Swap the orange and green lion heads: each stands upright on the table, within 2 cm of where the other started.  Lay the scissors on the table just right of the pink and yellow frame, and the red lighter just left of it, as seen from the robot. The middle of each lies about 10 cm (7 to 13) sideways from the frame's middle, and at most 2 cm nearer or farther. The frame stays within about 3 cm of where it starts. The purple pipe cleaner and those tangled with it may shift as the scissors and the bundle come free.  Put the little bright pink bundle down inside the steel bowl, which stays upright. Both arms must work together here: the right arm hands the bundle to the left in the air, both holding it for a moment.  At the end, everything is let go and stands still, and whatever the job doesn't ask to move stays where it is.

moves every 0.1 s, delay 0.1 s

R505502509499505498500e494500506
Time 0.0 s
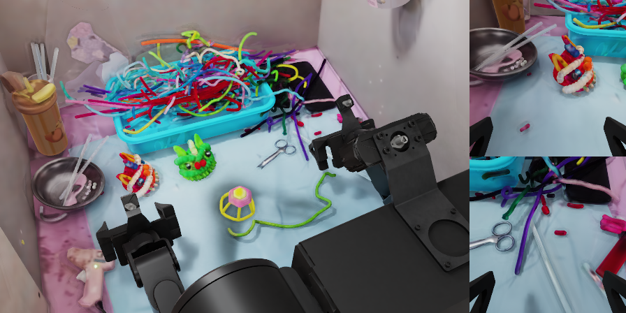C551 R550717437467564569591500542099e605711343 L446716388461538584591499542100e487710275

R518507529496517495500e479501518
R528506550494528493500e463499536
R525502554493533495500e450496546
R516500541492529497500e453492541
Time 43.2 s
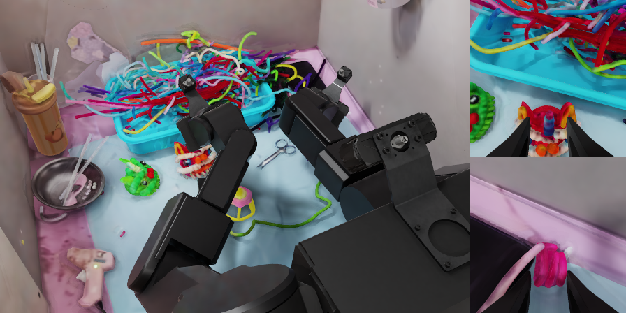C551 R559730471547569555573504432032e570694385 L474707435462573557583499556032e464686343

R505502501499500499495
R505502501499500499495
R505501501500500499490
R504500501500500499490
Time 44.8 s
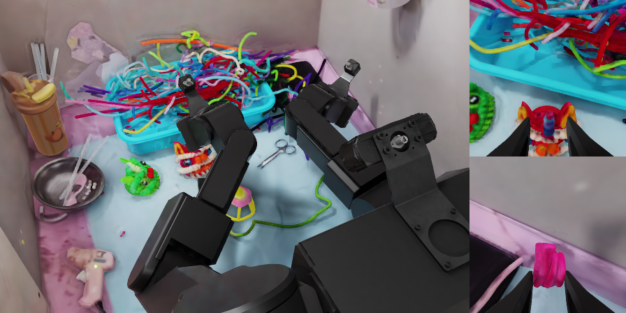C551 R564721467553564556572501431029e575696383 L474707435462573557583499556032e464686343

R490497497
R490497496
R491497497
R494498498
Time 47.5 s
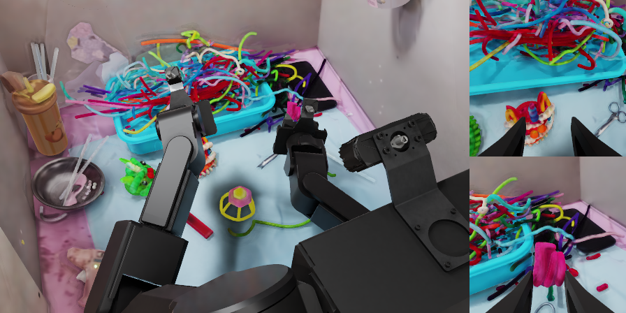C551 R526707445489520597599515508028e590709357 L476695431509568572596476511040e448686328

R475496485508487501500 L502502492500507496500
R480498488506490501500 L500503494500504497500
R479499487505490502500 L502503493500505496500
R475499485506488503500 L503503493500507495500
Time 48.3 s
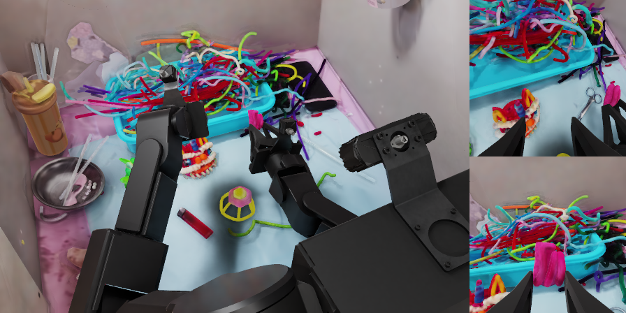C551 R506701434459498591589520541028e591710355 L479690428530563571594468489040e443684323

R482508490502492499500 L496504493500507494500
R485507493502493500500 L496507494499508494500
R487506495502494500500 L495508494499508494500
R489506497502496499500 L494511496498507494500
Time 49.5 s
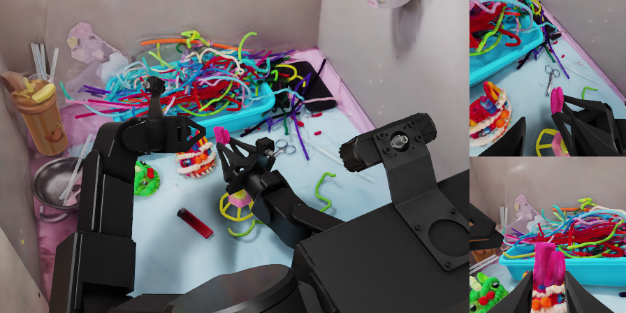C551 R490701423441487580577520561028e590709357 L478692421571547552570447452040e438681320

R492502502502497499500 L499509501498505494500
R493502503502497499500 L500509501498504495500
R493501502502497500500 L502507501498503496500
R494502503502498499500 L505506502498503496500
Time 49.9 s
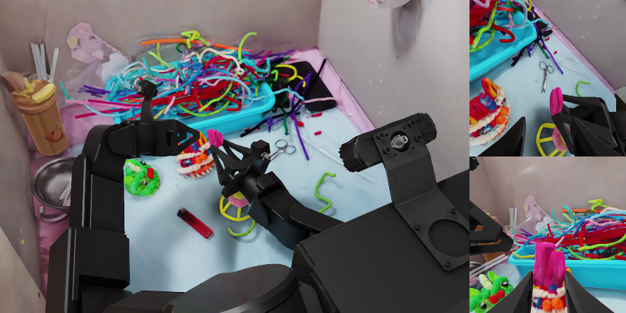C551 R488701422438485577574520564028e589709358 L476694420576544547565444448040e438680321

R493502502502497499500 L507505501499504495500
R494501503 L507505502498503496500
R497502505 L508506503498502497500
R499503505 L509503504
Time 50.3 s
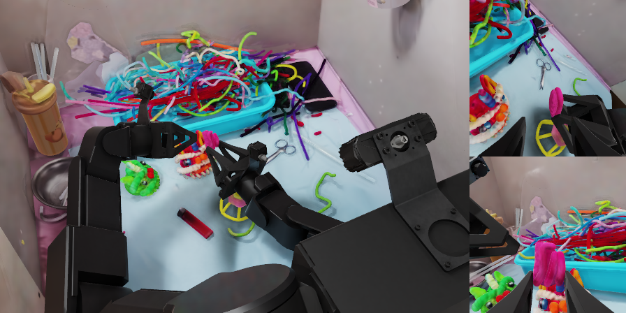C551 R486701421436483575573519566028e589709359 L475694419579543545562443446040e438680322

R499502505 L509503504
R499502505 L509502503
R499502505 L509502503
R500501504 L507502502
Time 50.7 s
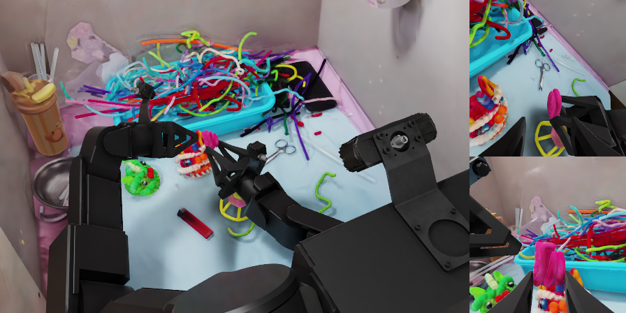C551 R486701421436484575573519566028e588709360 L477695420580541544560442446040e438680322

R500501503 L503501501
hold
hold
hold
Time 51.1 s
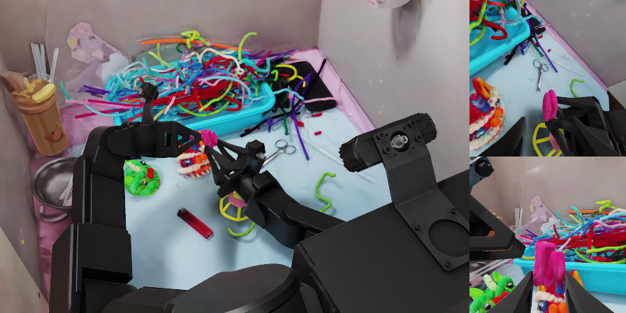C551 R485701422436484575573518566028e588708360 L477695420580541543560441446040e439680323

hold
L504502502
L508504504
L511506506
L511507506
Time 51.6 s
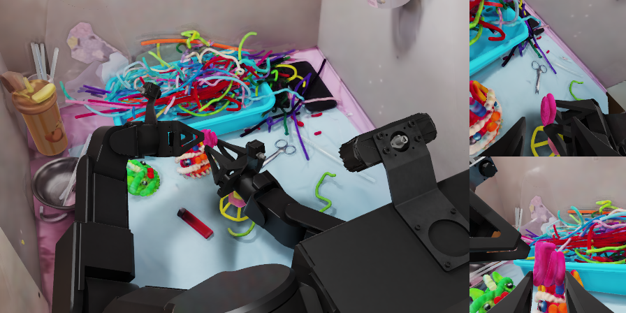C551 R485701422436484575573518566028e588708360 L480696421581540543559440445040e440681324

L508506504
L506505503
L505506503
L505506503
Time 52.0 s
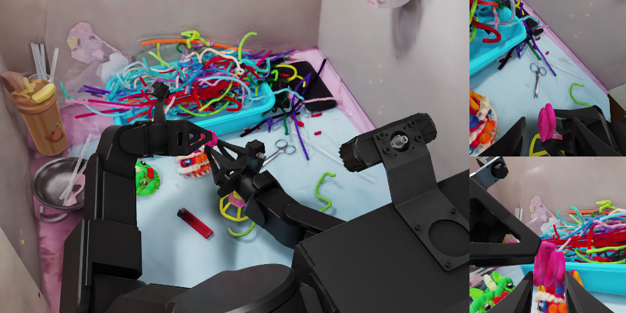C551 R485701422436484575572518566028e588708360 L483697423581540543559440445040e442681326

L505505503
L504505503
L505505503
L503504502
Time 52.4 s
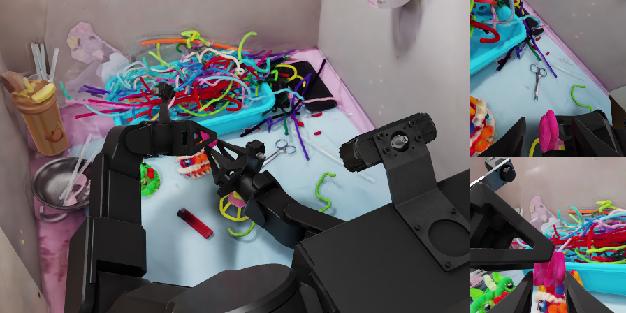C551 R485701422436484575572518566028e588708360 L485699424581540543559440446040e443682327

L501502501500500501495
L499502500500500502495
L499502500500500502490
L499501500500500501490
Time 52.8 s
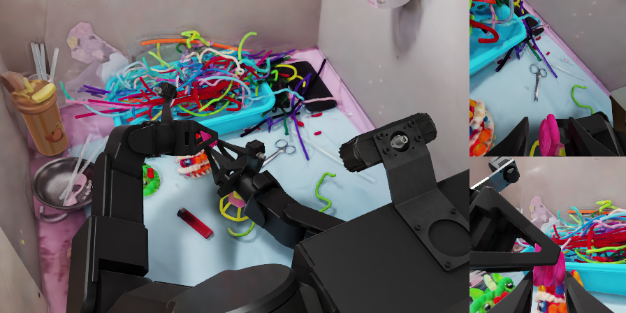C551 R485701422436484575572518566028e588708360 L486699425581541543559441446031e444682328

L499500500500500500490
L499501500500499500490
L499501500500499500490
L500501499500500501491
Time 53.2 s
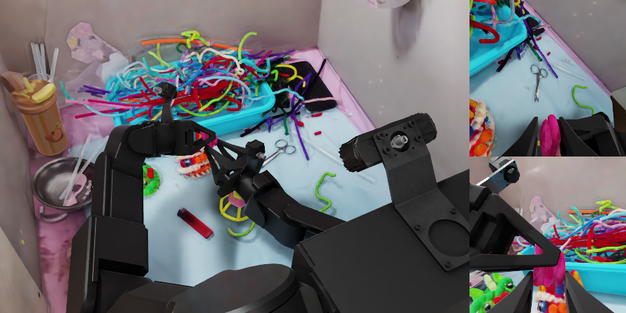C551 R485702422436484575572518566028e588708360 L486699425580541543559441446014e444682328

L500501499500500500493
L499500499500500500494
L499500499500500500495
L500500499500500500495
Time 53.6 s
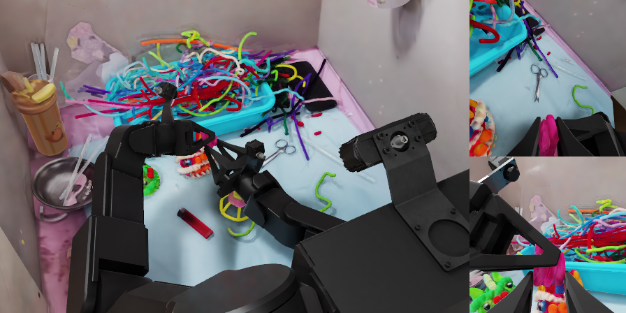C551 R485702422436484575573518566028e588708361 L486699425580541543559441446014e444682328

L499501499500500500505
hold
hold
hold
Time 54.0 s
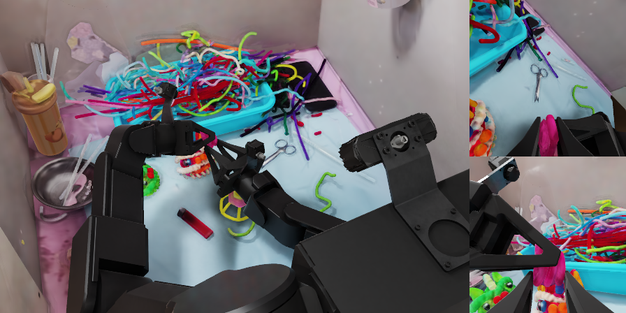C551 R485702422436484575572518566028e588708361 L486699425580541543559441445014e444682328

R501501499500500500518
R501500499500500500518
R500500500500500500512
hold
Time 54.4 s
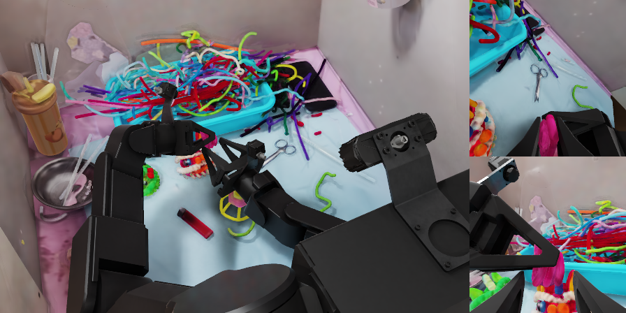C551 R485702422436484575573518566045e588708360 L486699425580541543559441445014e444682328

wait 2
R506501493
R512502487
R525501486498505498500 L492501501501496503500
R534500488497509497500 L483502501503492505500
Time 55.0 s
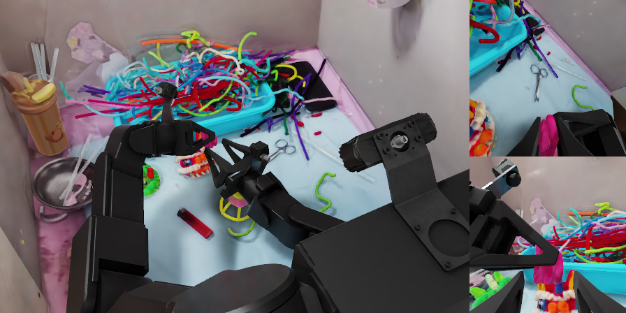C551 R490702420438485577575517564045e591709358 L485700426579543545562442447014e443682326

R535490494497511498500 L476502498505489506500
R536486502496513497500 L468505496505487508500
R528485504498510499500 L475503495504490506500
R529486504498511499500 L477501497504491506500
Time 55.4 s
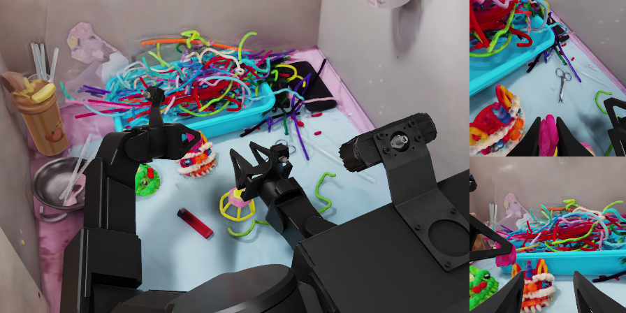C551 R502698419450491586585516551045e596711351 L476701426566546559574451454014e441683321

R535490506496514496500 L474501498506489507500
R529490504497511498500 L475502496504490505500
R528488504498510498500 L475504495503490506500
R533489505496513496500 L473503498505488508500
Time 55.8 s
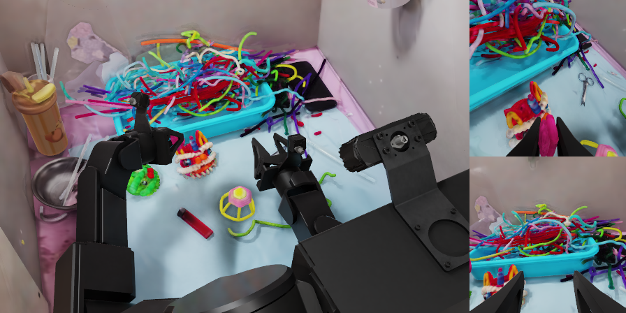C551 R514695422465498594593512535045e597711349 L467703427552547571585462463014e440685316

R530490504497511498500 L478500496505491506500
R529490504497511499500 L476502495504490506500
R534491506496513497500 L472503497505488507500
R529492505497511498500 L477501496504491505500
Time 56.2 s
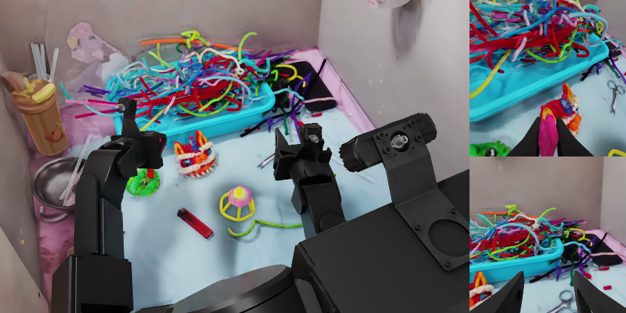C551 R527691424483505598598508517045e598711348 L457703428535545582593472475014e440686311

R528495506496511499500 L475503495503490506500
R533499508493512499500 L470502497504487509500
R528499506495510500500 L478502495503491506500
R525499505496509500500 L477503493499490506500
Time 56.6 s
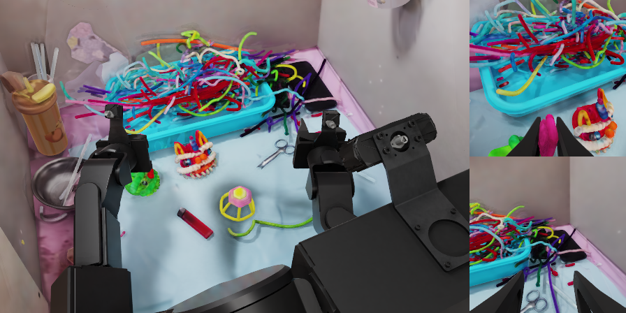C551 R539689428497511599600506502045e599711347 L448705427519544588598482488014e440687308

R527503506494509499500 L468504493497486509500
R527502507495509501500 L467503491495486509500
R523501506495508501500 L467504489493486509500
R519502505496507500500 L467502489493486510500e502502498
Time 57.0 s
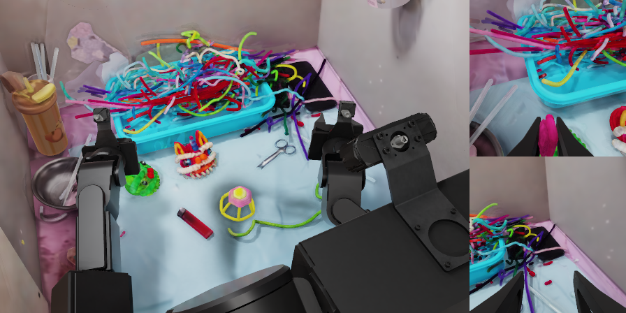C551 R549690431509519598599503490045e599711347 L434707425494552585599495510014e440688307

R516500505497506501500 L468503490493486510500e502502501
R513500504497505501500 L471503492494486507500
R512499503498505501500 L474504493493487508500
R512499503498505500500 L477503496494489507500
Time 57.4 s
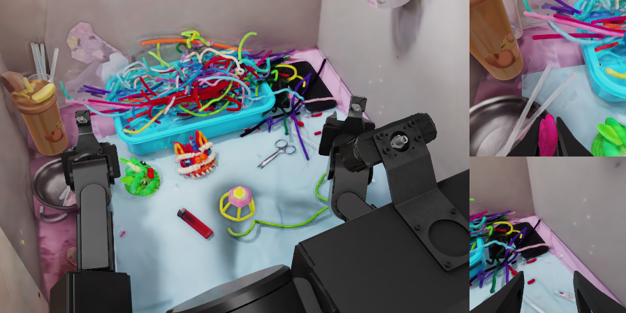C551 R555691432516523596599502483045e600711347 L419709419467558574594512532014e440687307

R511499503497505501500e499500503 L482503500495491505500
R511499504498505501500e499499504 L485502501496493505500
R510496506499504500500 L490503502496494504500
R512497506498504500500 L492505501497495502500
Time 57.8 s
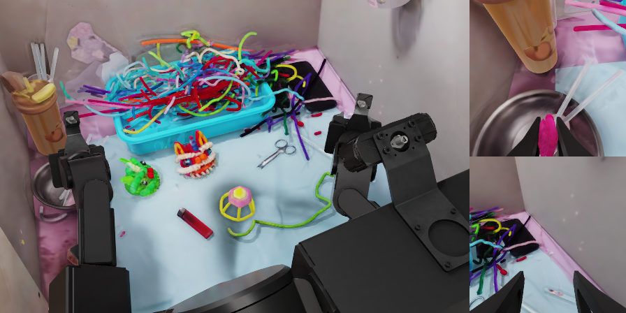C551 R559692433521528594597501478045e600711347 L411710417454560565588523542014e440687309

R512497507499505501500 L495506502498498501500
R513496507499505500500 L493507501498498501500
R512497507499505500500 L492507500499497502500
R512498506499504500500 L491506500499497502500
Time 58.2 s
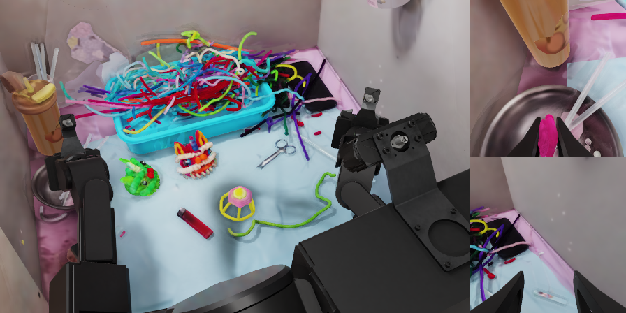C551 R564692434526530592596500472045e600711347 L408712416450560562586525545014e440686310

R512499506498504500500 L494507500
R509498505499503500500 L494509500
R505497505 L495510499
R502497503 L496508499
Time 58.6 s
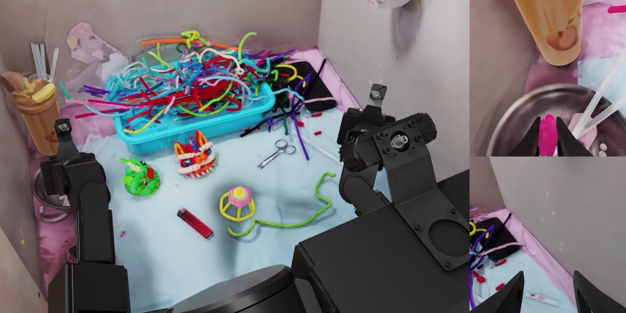C551 R567693435529533590595500469045e600711348 L405715416449560561585527545014e440686310

R502497503 L497508498499499500500
R502497503 L496509497
R502497503 L497510497
R501498503 L498509497
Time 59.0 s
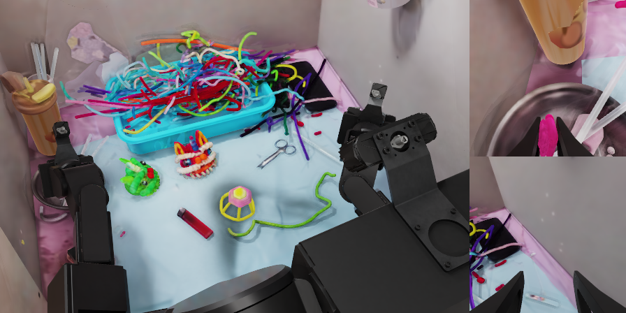C551 R567692436529533590595500469045e600711348 L404716416448559561585527546014e440686310

L499510497
L499512498
L500514497
L501512497
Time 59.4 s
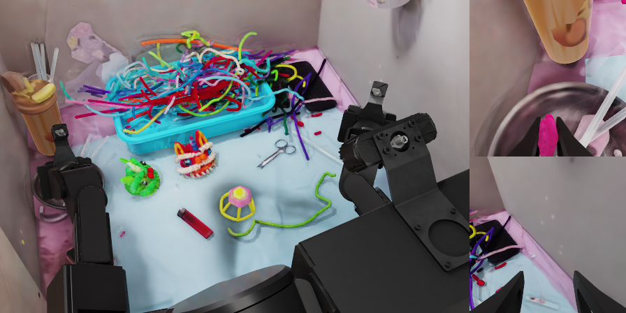C551 R567692436529532590595500469045e600711348 L403718415447559561584528546014e440686310

L503510498
L504508499499500498517
L504508499499500498517
L504508499499500498512
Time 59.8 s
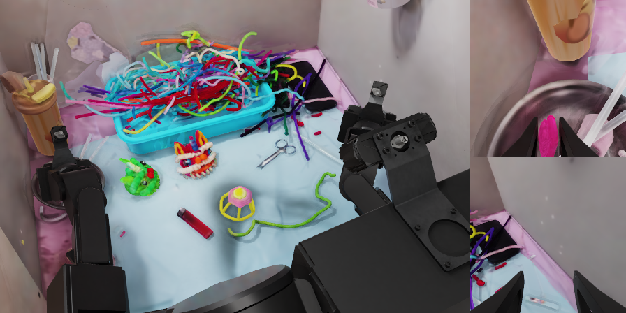C551 R567692436529532590595500469045e600711348 L402718415447559561584528546028e440686310

L504508499
L504507500
L504504500
L502501500
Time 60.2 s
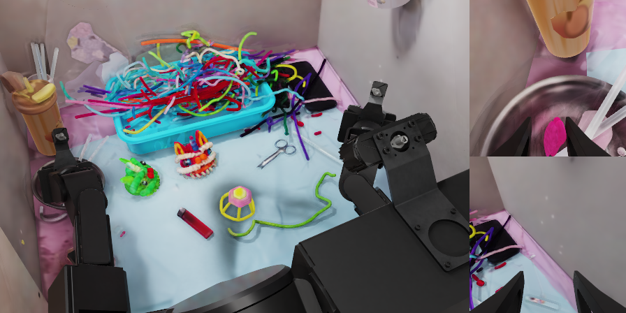C551 R567692436529532590595500469045e600711349 L403720415448560561585527546030e440687310

hold
hold
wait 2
L500492501502501502500
L500484501504501503500
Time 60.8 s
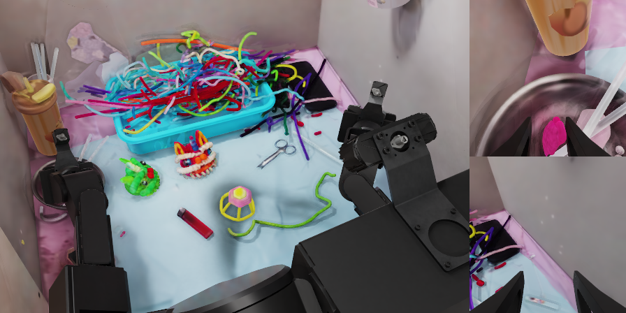C551 R567692436529532590595500469045e600711349 L403720415448560561585527546030e440687309

L508476503504504502500
L515470505503507502500
L524473508502509501500
L527480507500510500500
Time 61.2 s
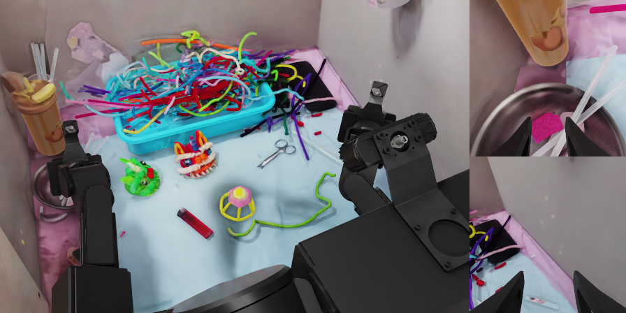C551 R567692436529532590595500469045e600711349 L412713418454559567589524540030e440687309

L530487507498511499500
L516490504499506501500
L516489505500506501500
L525489508498509499500
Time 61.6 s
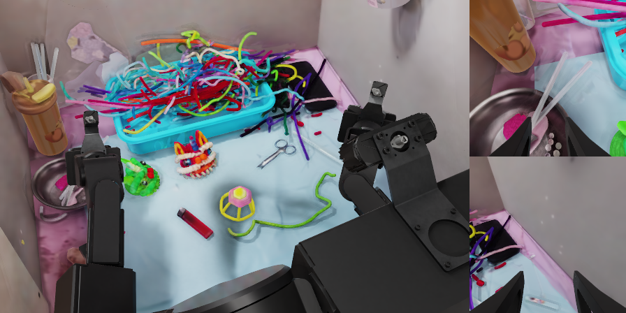C551 R567692436529532590595500469045e600711349 L422712420463562569593523529030e440687309

L533486511499511499500
L521484510501507501500
L523483512501508500500
L531483515500510498500
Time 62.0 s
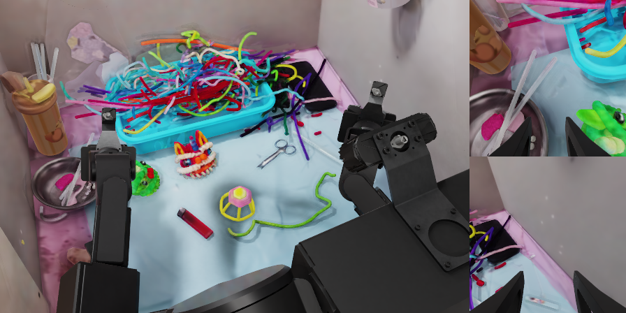C551 R567692436529532590595500469045e600711349 L432711421473566570596521517030e440687311

L538482517500512498500
L527483515501508499500
L525484513501507500500e505500513
L530485513500510499500
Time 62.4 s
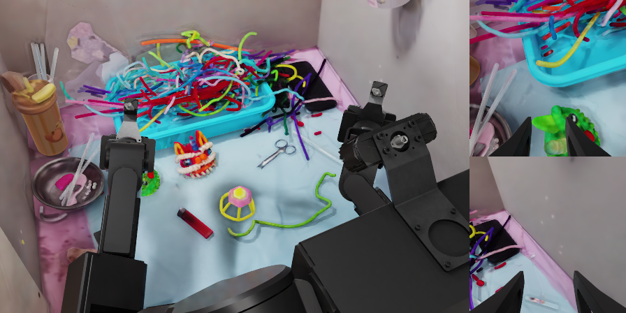C551 R567692436529532590595500469045e600711349 L443710425484570570598518504030e442687315

L537483516501511498500
L524482514502507499500
L525485512500508499500
L532490511498510499500
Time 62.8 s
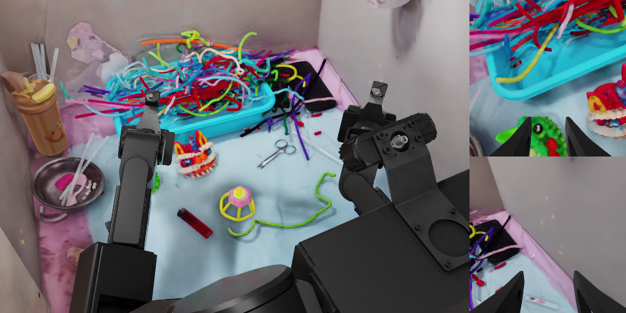C551 R567692436529532590595500469045e600711349 L455708428495572569599514492030e444687319

L537489514499512499500
L525490512500508499500
L520497508499506501500
L525504506497509501500
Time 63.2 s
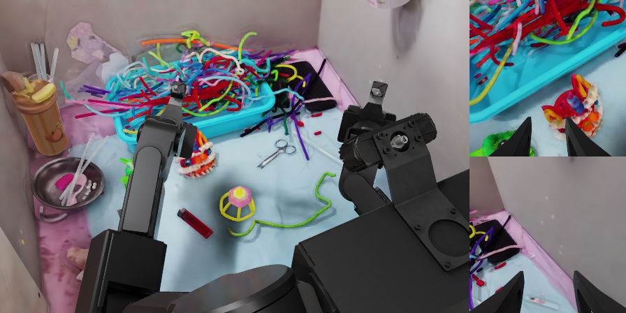C551 R567692436529532590595500469045e600711349 L467706431505573568597512479030e446686324

L535507508496512500500
L522501508498507500500
L518502508498506501500
L524507506496509502500
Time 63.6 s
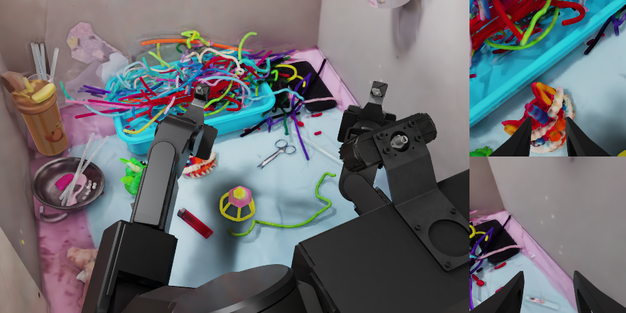C551 R567692436529532590595500469045e600711349 L479710432515576563593510466030e449686329

L533509507495511501500
L523503507497508500500
L519503507497507501500
L522507506496509502500
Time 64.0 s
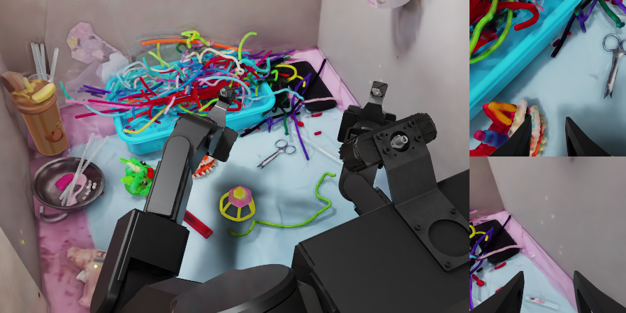C551 R567692436529532590595500469045e600711349 L490714432523580555588507453030e452685334

L533509508496511501500
L523504507498507500500e513498516
L519505506497507501500
L520507506496508501500
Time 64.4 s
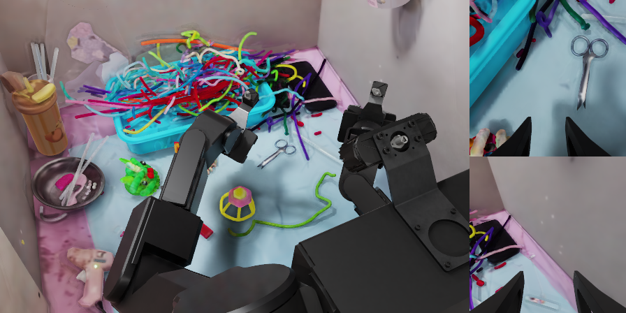C551 R567692436529532590595500469045e600711349 L503718433531583547580504441030e457684340

L521506508496507501500
L520503508498506501500
L510502506499504501500
L506503505498503502500
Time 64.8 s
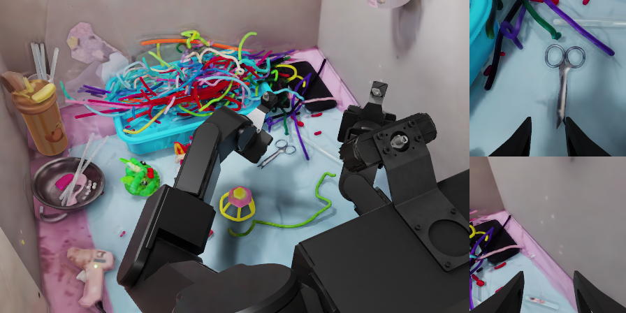C551 R567692436529532590595500469045e600711349 L512721434535585540574501433030e461683344

L505501505499503502500
L508498506500503501500
L507498505500503501500
L504499505499503501500
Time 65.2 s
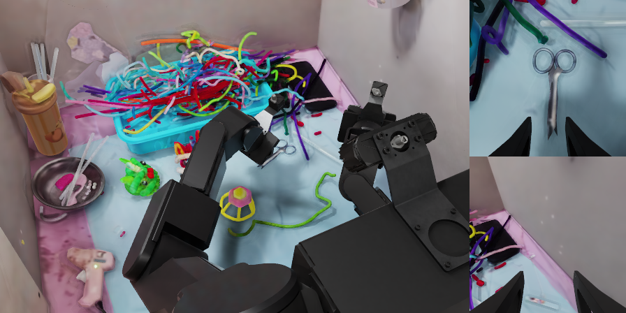C551 R567692436529532590595500469045e600711349 L515723434536586537571500430030e463682347

L504498506
L504498506500502501500
L505498505
L501498505
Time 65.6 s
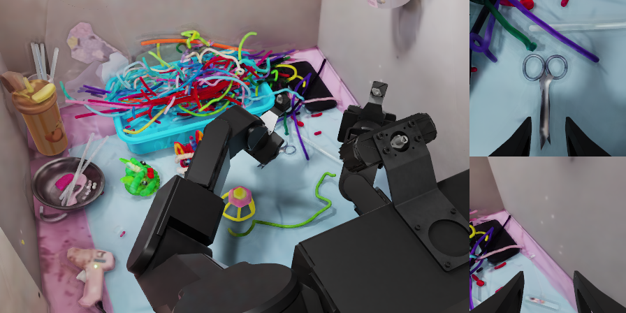C551 R567692436529532590595500469045e600711349 L518724434538586534569498428030e464681348

L498496506
L496496505
L497496505
L497495505
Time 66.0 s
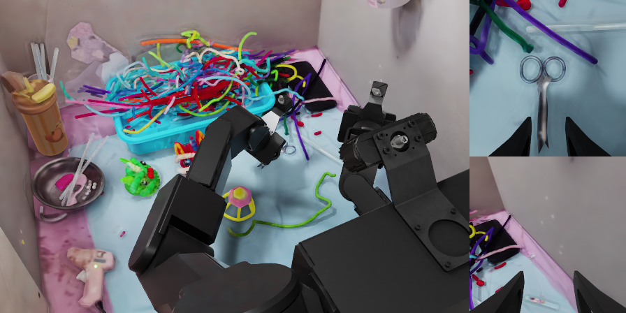C551 R567692436529532590595500469045e600711349 L518724434538586534569498428030e464681349

L497495505
L497496504
L499499502
hold
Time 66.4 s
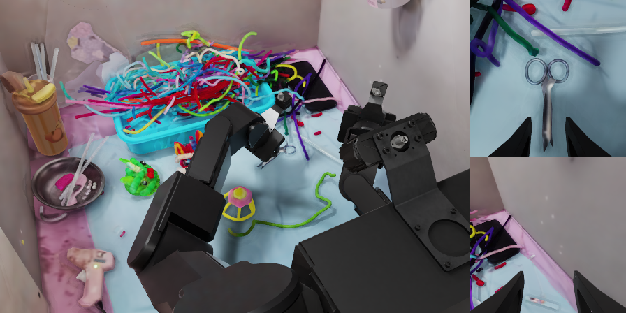C551 R567692436529532590595500469045e600711349 L517723435537586535569499428030e464680349

hold
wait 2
L501505502
L503511504
L503517504
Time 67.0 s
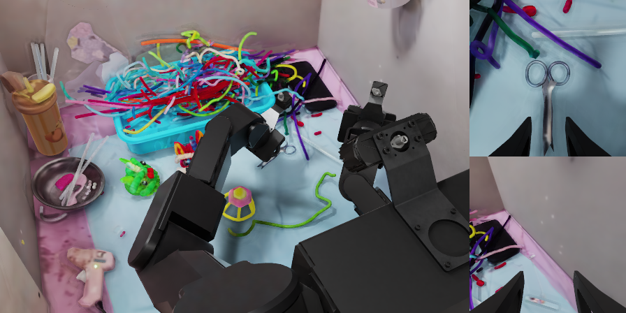C551 R567692436529532590595500469045e600711349 L518724436538585536569499428030e465680350

L503519503
L501517502
L499515500
L498511500
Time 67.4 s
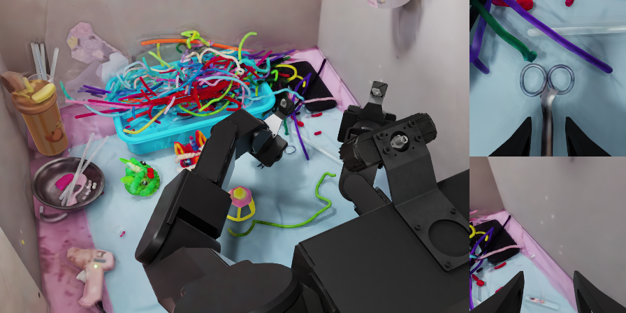C551 R567692436529532590595500469045e600711349 L520730437538586535569499428030e467680352

L498508499
L499506499499501501495
L499506498499501501495e499497502
L499506498499500501490
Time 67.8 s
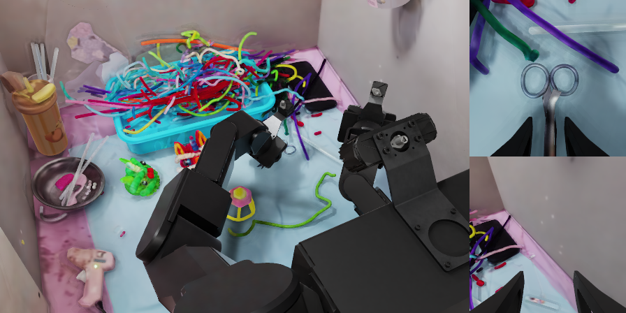C551 R567692436529532590595500469045e600711349 L519731438537586535568500427025e467679352

L500506496498500500490
L498506496498499500490
L498505498499499500492
L498505498499499500494
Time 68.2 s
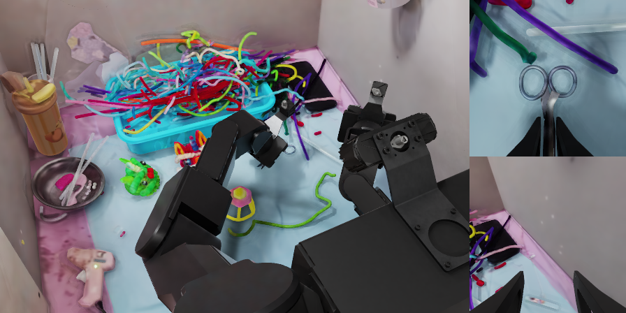C551 R567692436529532590595500469045e600711349 L520731438538586535568500427010e467679353

L498505497499499500495
L498505498499499500495
L498505497499499500495
L498497493501499498505
